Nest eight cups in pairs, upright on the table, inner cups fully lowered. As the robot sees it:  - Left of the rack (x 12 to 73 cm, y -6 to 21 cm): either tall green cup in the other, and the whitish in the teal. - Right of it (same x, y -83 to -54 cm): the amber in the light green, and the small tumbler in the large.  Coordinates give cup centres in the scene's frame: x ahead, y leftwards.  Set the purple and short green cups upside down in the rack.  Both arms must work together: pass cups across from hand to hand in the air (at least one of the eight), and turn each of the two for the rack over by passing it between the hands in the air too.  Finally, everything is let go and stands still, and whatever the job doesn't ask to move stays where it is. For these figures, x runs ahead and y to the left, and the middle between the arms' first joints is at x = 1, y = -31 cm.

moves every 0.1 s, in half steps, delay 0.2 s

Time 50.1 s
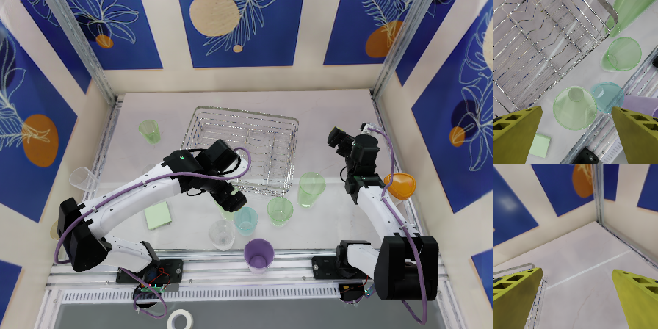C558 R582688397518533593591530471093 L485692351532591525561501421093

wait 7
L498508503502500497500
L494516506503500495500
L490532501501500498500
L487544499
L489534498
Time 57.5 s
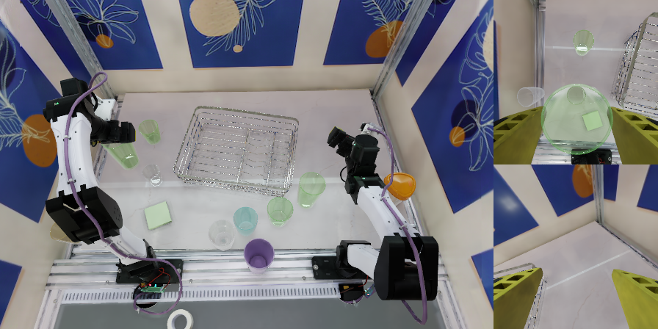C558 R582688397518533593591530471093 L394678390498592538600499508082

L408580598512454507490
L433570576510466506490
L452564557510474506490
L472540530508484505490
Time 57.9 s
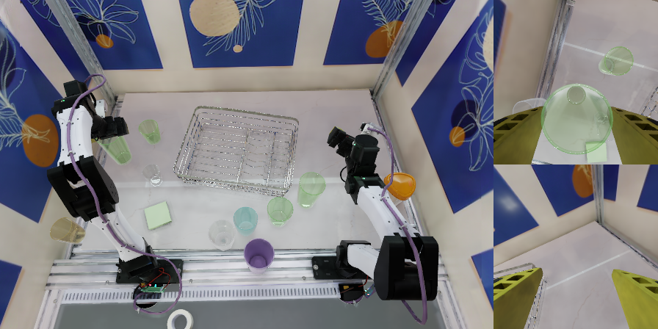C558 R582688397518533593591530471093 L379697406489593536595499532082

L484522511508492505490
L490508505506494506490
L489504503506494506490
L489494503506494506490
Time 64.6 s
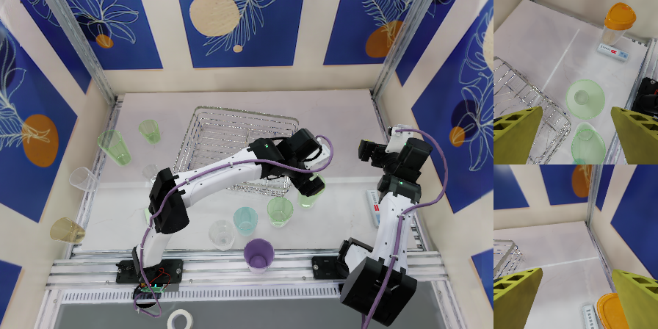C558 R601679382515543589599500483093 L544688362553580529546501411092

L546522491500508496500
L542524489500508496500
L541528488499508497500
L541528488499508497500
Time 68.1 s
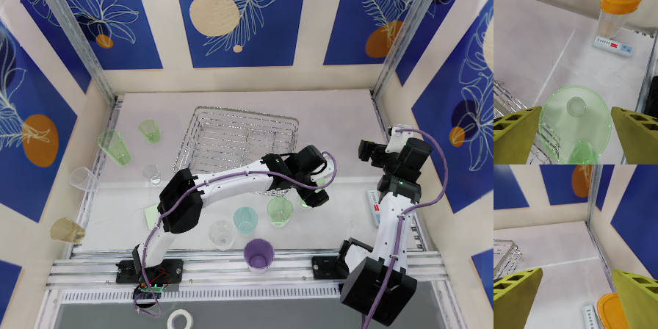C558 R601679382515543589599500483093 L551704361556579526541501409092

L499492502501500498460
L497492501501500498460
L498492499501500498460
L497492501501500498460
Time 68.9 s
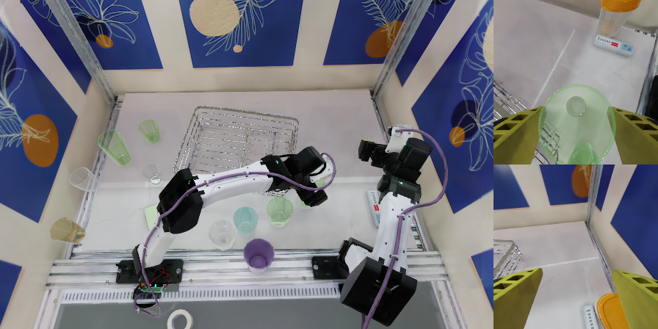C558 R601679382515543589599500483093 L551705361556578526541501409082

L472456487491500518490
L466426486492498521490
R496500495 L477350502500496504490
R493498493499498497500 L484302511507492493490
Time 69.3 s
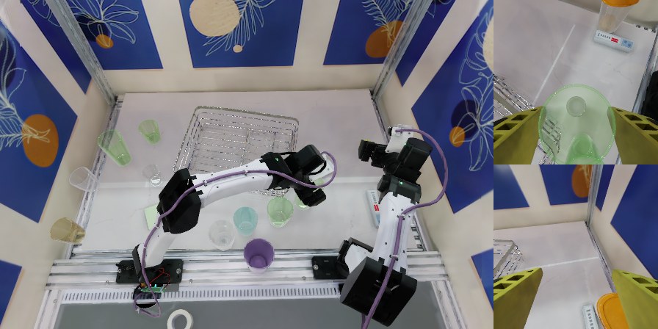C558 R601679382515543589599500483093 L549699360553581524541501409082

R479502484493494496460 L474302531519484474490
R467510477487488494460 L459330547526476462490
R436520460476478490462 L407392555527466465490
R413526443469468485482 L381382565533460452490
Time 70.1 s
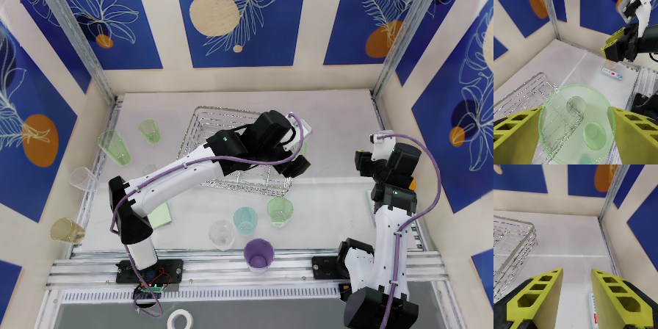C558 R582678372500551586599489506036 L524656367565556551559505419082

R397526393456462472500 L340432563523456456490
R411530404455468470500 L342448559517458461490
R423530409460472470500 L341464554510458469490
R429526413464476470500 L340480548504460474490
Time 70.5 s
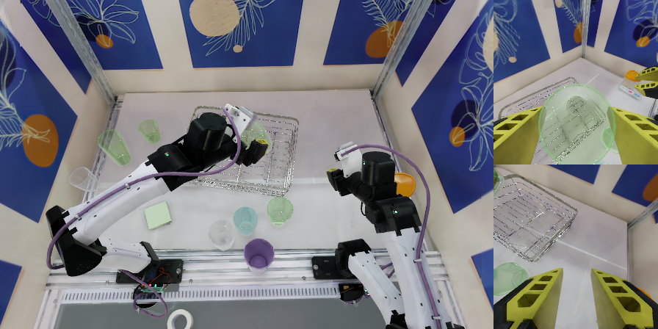C558 R557677357479563575588479542036 L494650375559538571577501436082

R426520404468472468500 L341472546500462477490
R418514397470466469500 L345464544498464477490
R409516379468456468500 L348484551489464484490
R404522367466450467500 L350514554479466492490
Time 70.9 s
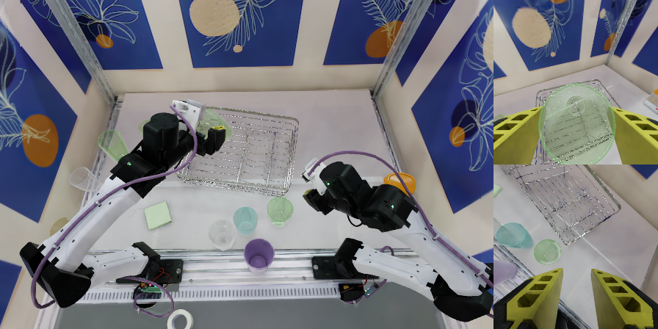C558 R540679343468575557571478568036 L468648382544532584589494456082

R400524359467446470500 L348524553472466496490
R396524354468442473500 L345518551469466497490
R400532352469442474500 L341512546467466500490
R404540348471442475500 L339512543465464504490
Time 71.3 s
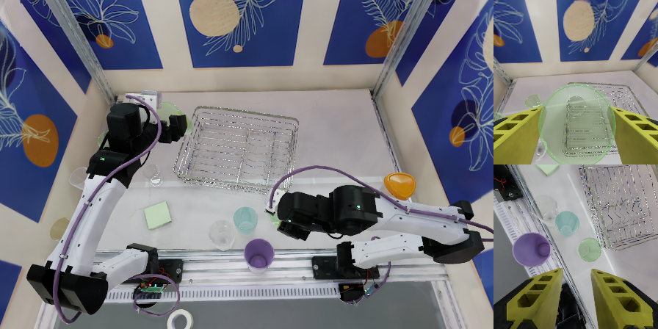C558 R516682319464588530535483592036 L435653393519543588598487486082

R431554376476454478500 L335520538458462507490
R450568403481464481500 L329532534451460510490
R481562443490480486500 L329538534447462509490
R503558469495488485500 L331544533446462511490
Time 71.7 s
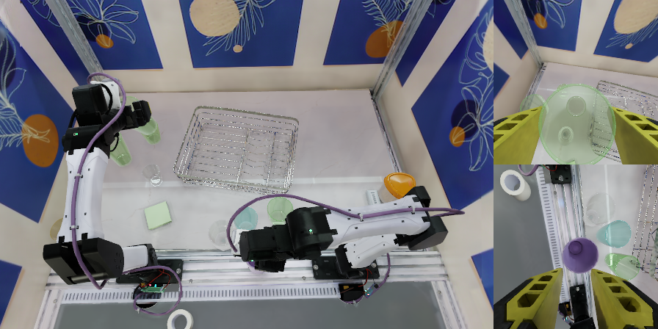C558 R504689301469594512510491599036 L409655399499557582599487510082

R512544484499494487500 L357542533453468511490
R511530490500496488500 L379540530463474510490
R508522491499496490500 L423534520474484507490
R508520491499496490500 L450528516485490505490
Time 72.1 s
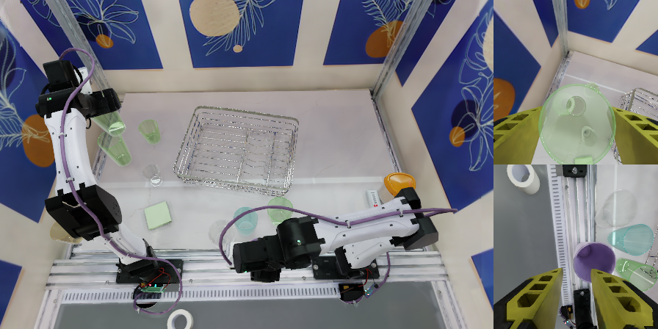C558 R502694297471595508505493600036 L384660408482573566595495532082

R510522492499496490500 L472518506491494504490
R510522492500496488500 L479508503495496504490
R510520492500496488500 L481506504495498504490
R508514495501496491500 L481506504495498504490
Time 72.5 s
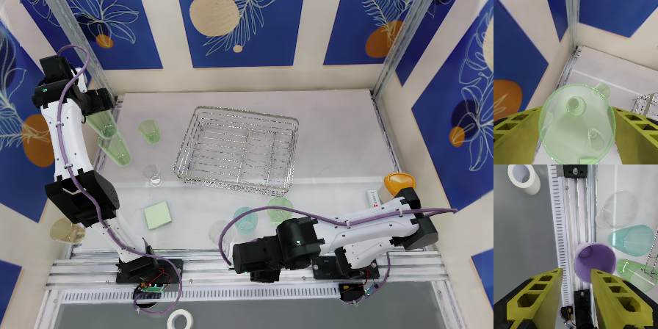C558 R502695296471596508505493600036 L378664410479577560593498536082

R508506498 L481506504495498504490
R509502501 L481506504495498504490
R508502503 L485506502
R508502503 L490502501
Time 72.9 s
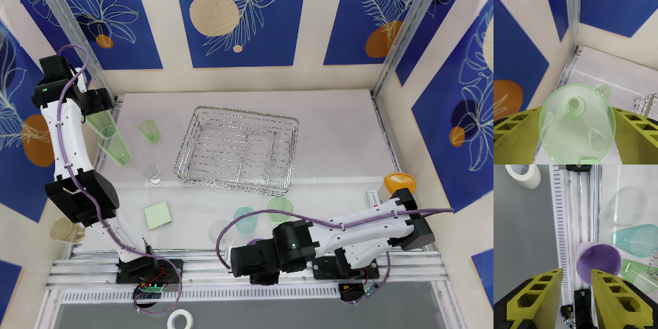C558 R502697295474596507503493600036 L377664410478578559593498537082

R508502503
R506500502
R504500500
hold
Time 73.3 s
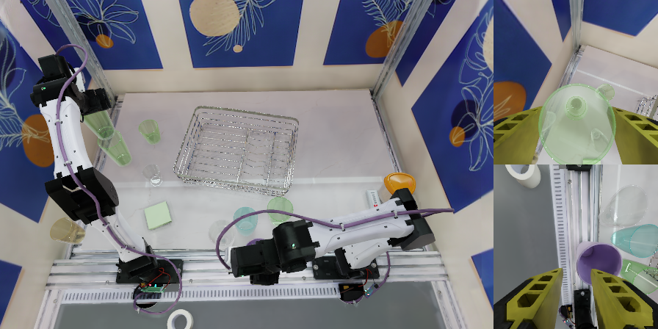C558 R502697295474596507503493600036 L375664410477578558593500537082

hold
hold
hold
hold
hold
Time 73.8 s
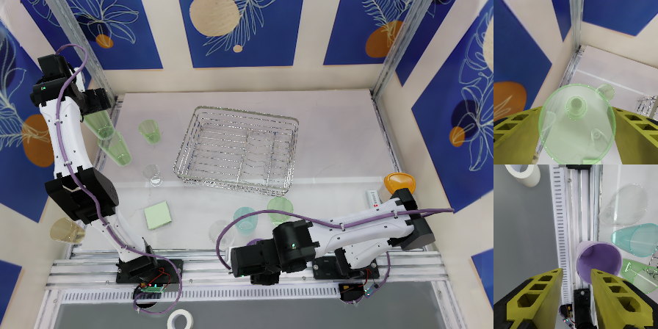C558 R502697295474596507503493600036 L375664410477578558593500537082

hold
R491512504498500506500 L499498502506500502490
R481526507498500511500 L498494503511500505490
R484550507497500508500 L496512507514500504490
R476554504497502512500 L497522508516500505490
R476540504497502512500 L500534504517500506490
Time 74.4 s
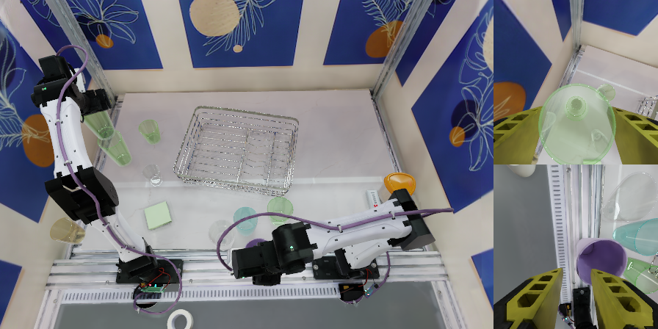C558 R505703296479597508501492600036 L375668411477579557593500537082

R481526504497502512500 L500540507519500507490
R478506505497502512500 L501546506517500506490
R476498504497502512500 L500546507516500505490
R475492506499502513500 L500534507514500504490
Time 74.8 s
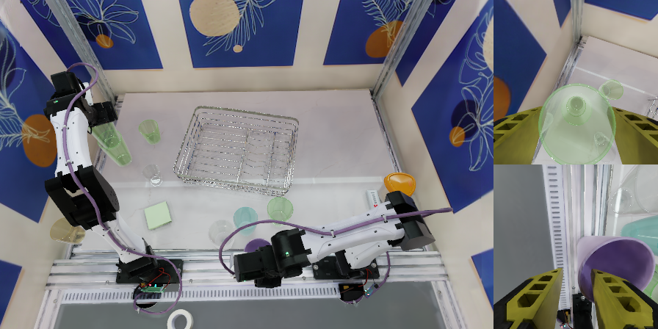C558 R506710296480598508501492600036 L375680410477580556593500537082

R475492506499504513500 L501524506511500505490
R478492505497504512500 L503506502511500505490
R480492506497502512500 L503500499510500504490
R482492505498502511500 L505496496508500503490
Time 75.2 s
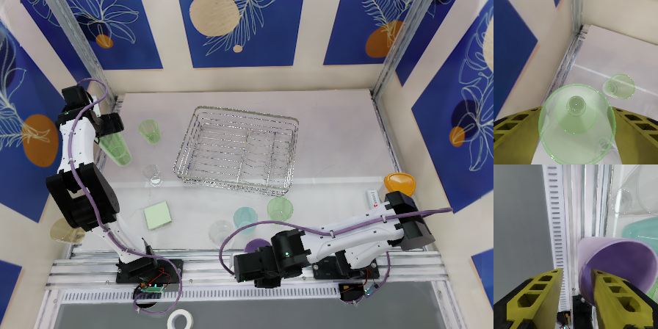C558 R505710296479597508501492600036 L375691410477580555593500537082

R489492503498502506500 L507496493506500502490
R493492500 L507496493
R496496500 L507496493
R497496501 L507496493
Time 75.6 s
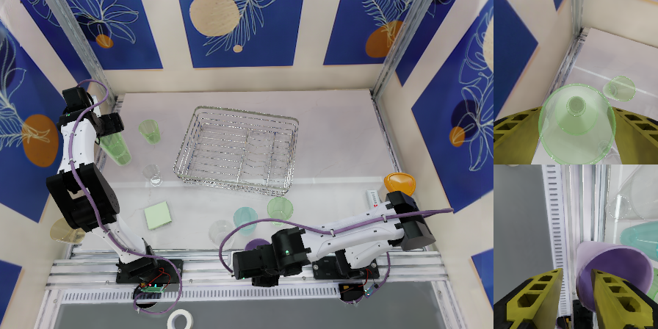C558 R504710296476597507502493600036 L375691410477579556593501537082

R497496501 L507496493
R498496499 L507490493504500500514
R498496499 L507482493503500499512
R498496499 L509472486500500500511
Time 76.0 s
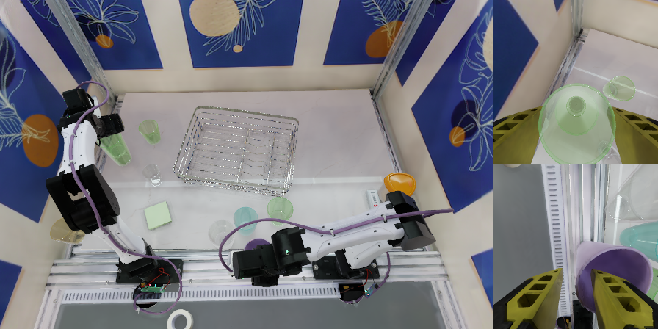C558 R503710297476597507502493600036 L375691409476579557593501537082

R498496499 L511466479
R498496499 L517446466495500497500
R498496499 L520428456493500496500
R498496499 L518416460493500496500
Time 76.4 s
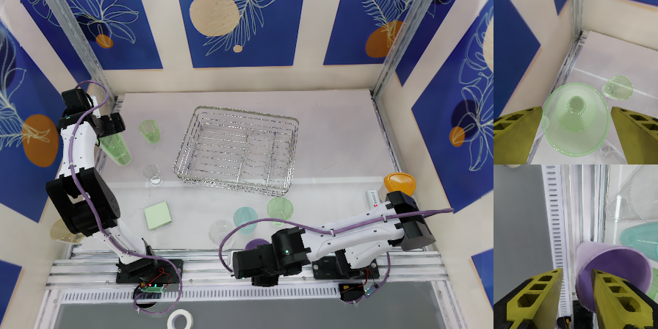C558 R503710297476597507502493600036 L376688408476578558593501537092

R498496499 L518418464495500497500
L513438472497500498500
L509456482497500498500
L507476485
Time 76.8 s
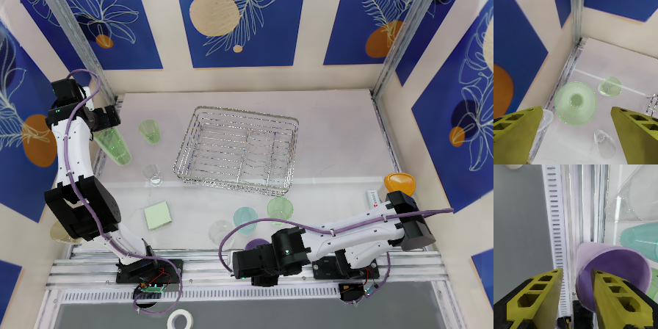C558 R503709296475597507503493600036 L377675405476577559593500537092

L506484490
L506492490
L505496492
L504494493
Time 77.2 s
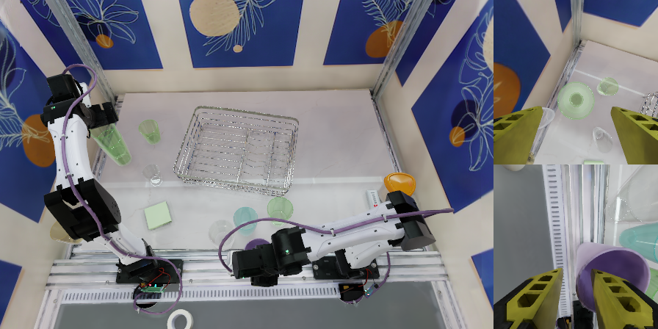C558 R503709296475597507503493600036 L377672404476577559593500537092

L504492493
L503494495
L502498497
L502504497
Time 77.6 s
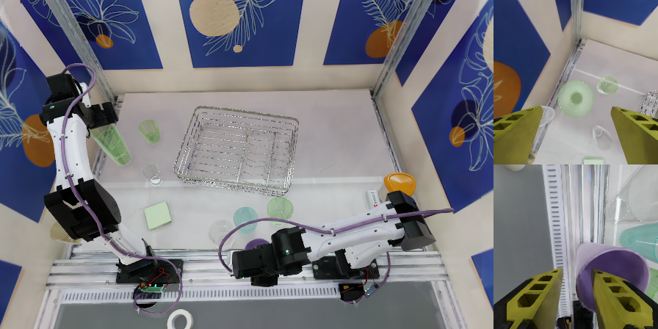C558 R503709296475597507503493600036 L378671403476577559593500537092

L501504498
hold
hold
hold
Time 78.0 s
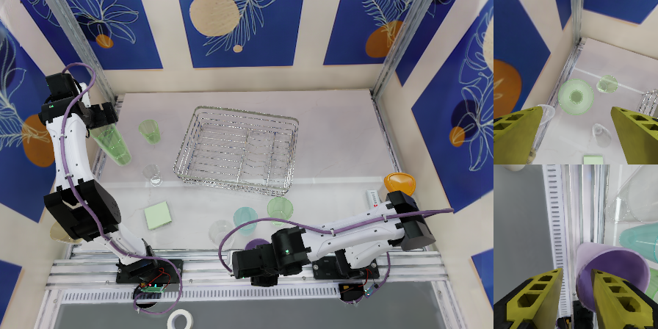C558 R503709296475597507503493600036 L378671403476578558593500537092

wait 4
R500500500500500500464 L529504492501504484500
R500500500500500500464 L558508482501508468500
R500500500500500500485 L601506474504514446500
L636502465508518427500
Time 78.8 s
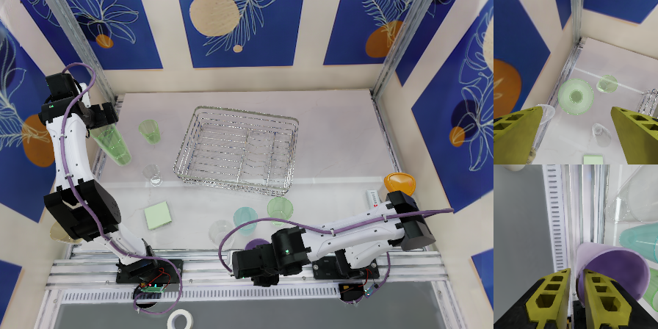C558 R503709296475597507503493600010 L379672403478579558593499537092

R502496501 L670490458514524410500
R503492502 L690484457517528397500
R511480505500498496496 L703480455520532390500
R518470509502496494496 L707476456519536387500
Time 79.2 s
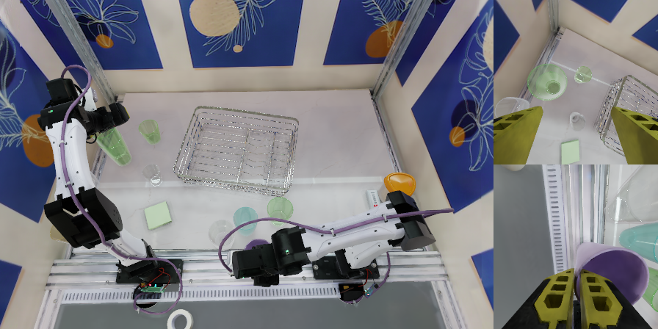C558 R503709296475597507503493600005 L397670398510576564589464528092

R524446515500496488496 L703472455519536387500
R529428521501494484496 L697462456521536388500
R525386525494496494496 L680462455522536398500
R522360526487496501496 L661458455520534408500
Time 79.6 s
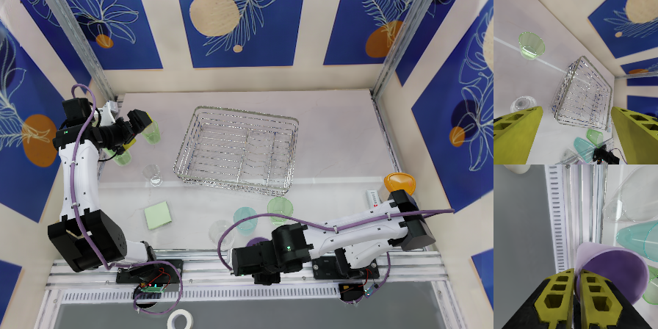C558 R503701297477597506502494600005 L425672390554555564562423515092

R505350545472508522496 L633456461520528423500
R490350560458520540496 L612456464521524433500
R487376584448534552496 L593470473516518441500
R480390589441538560495 L582482478511516448500
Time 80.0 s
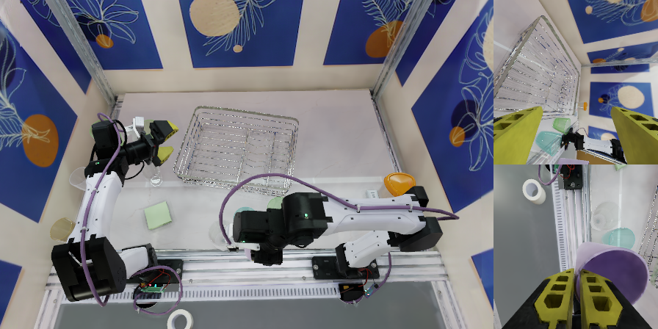C558 R502679304466594500508503600006 L445672384575529559531405506092

R474416594438540560495 L569482477509514459500
R459422599440540566495 L557482477510514466500
R453424605444540574495 L541492481507510478500
R454428611445544576495 L530508483502508485500
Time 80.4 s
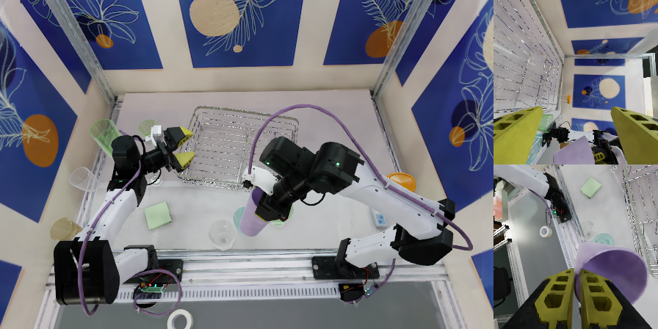C558 R503663326440579490536539585006 L459672380585507552507400502092

R459438614447544577495 L519512488500504493500
R464436617448544579495 L511514493
R471442614454544577495 L506512494
R475446612458542575495 L505514496
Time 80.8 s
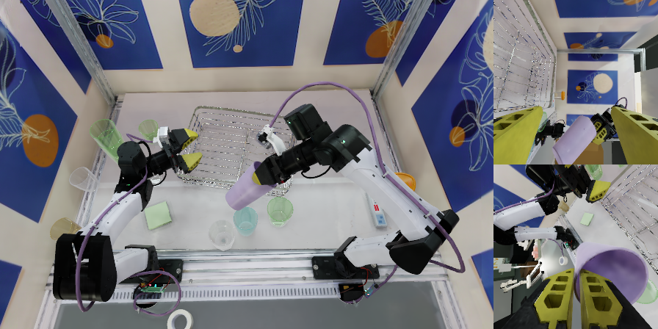C558 R500659346417555494543571555006 L463671378587502549502400501092

R478462609462542568495 L505516496
R481472613465542563495 L505516496
R484478604470538559495 L505514496
R490480595474536557495 L502510497
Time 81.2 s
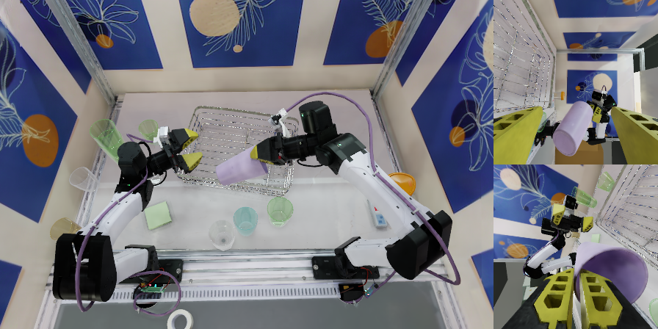C558 R499661363406531509533592522006 L463671378587502549502400500092

R490484576481530549495 L501504498
R494484562486526541495
R497486546494520529495
R499494535499514521495
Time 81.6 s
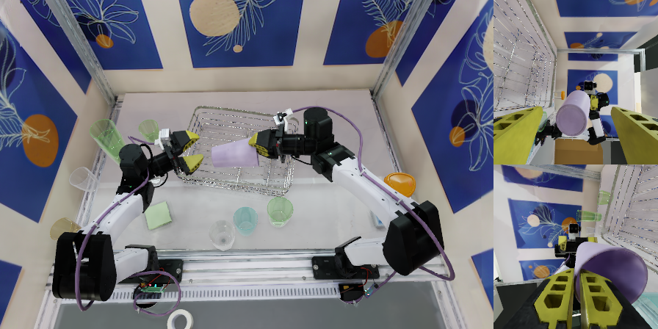C558 R498663372403517520518598502006 L463673378587502549501400501092

R500500526503510514495
R501504522505508508495
R503502518507506507495
R504500517508506505495
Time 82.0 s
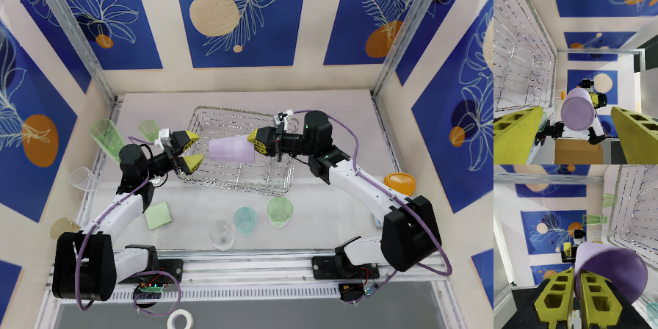C558 R497663375403511523510599496006 L463673378587501550501400501092

R504500517508506505495
R502502515508506505495
R502500515508506505495
R501494510507504504495
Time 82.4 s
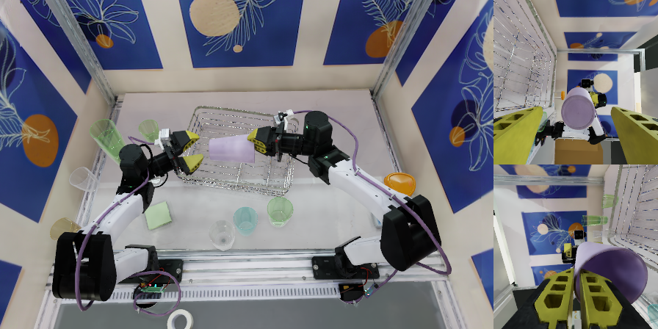C558 R497663376403510524509599496006 L463673378587501550501400501092

R500488507508502505495
R501488503508500503495
R500492500
hold
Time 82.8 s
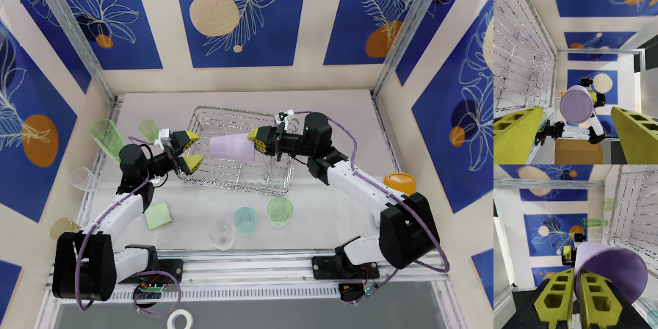C558 R497663377404508526507600498006 L463673378587501550501400501092

hold
hold
L510498511498494499500
L517496522498490499500
L540490523501490498500
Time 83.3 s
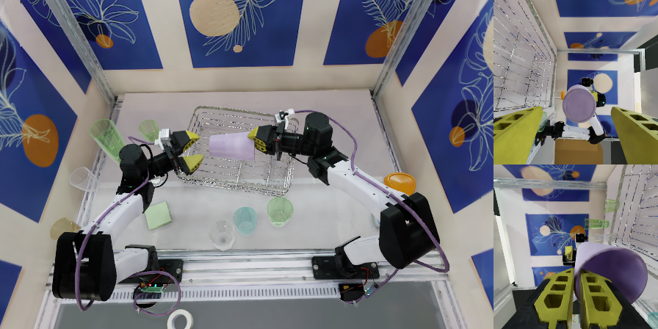C558 R497663377404507526507600499006 L463673378587502550501400501092

L556482523504490498500
L561474512508492498500
L556468509510494499500
L540468504510498499500
